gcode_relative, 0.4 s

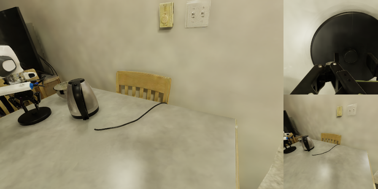R 536 426 55, 0 0 -100, -79 62 0, 51. Camera 286 -467 444, 75 47 -46, 50 -86 -7

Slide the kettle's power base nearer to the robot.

G91 G1 X0.0 Y0.0 Z-18.6 A0.0 B0.0 C0.0 S47.0
